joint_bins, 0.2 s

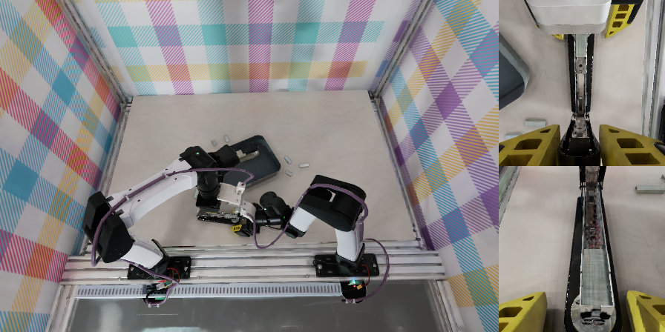R joints 57 111 25 57 -25 -12, 158 61 12, 9 89 -44, 99 -10 0, 54. L joints -47 85 73 -77 1 51, 172 119 141, -1 -2 -100, -99 13 1, 27. Camera -164 2 951, 50 0 -87, -1 -100 -1

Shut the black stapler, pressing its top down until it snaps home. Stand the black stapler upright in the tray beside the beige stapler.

127 125 128 124 126 128 150 128 128 128 128 128 128 58
